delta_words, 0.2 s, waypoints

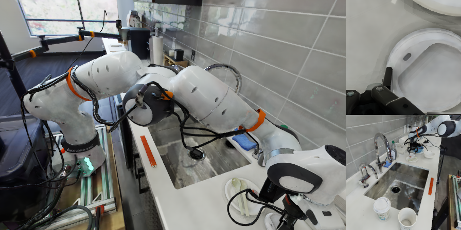R 402 614 265, 0 100 0, 68 1 73, 78. Camera 628, 3 56 83, 100 -6 0

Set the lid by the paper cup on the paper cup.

R left 2 up 4 away 2 tipaway 0 close 23
